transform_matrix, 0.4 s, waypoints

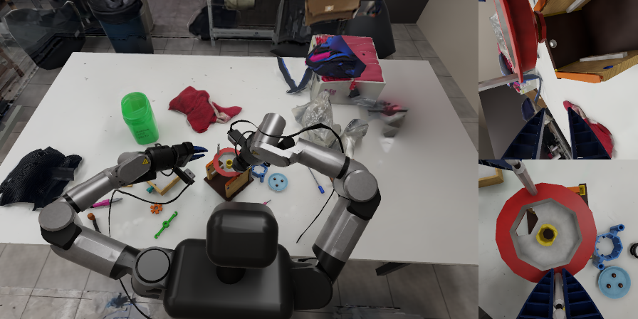R 397 -11 206, 27 28 -92, 68 -74 -3, 10. L 472 144 181, 52 -69 -50, -15 50 -85, 27. Camera -130 -32 1051, 55 3 -83, 5 -100 0
right matrix: 0.686 0.676 0.267 0.397 0.616 -0.736 0.279 -0.011 0.386 -0.027 -0.922 0.206; gripper: 0.010
left matrix: -0.841 -0.146 0.521 0.472 -0.517 0.501 -0.694 0.144 -0.160 -0.853 -0.497 0.181; gripper: 0.027

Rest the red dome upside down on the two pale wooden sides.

right matrix: 0.742 0.615 0.267 0.397 0.569 -0.788 0.235 0.001 0.355 -0.022 -0.935 0.207; gripper: 0.000
left matrix: -0.829 -0.183 0.529 0.476 -0.548 0.453 -0.703 0.153 -0.110 -0.873 -0.476 0.183
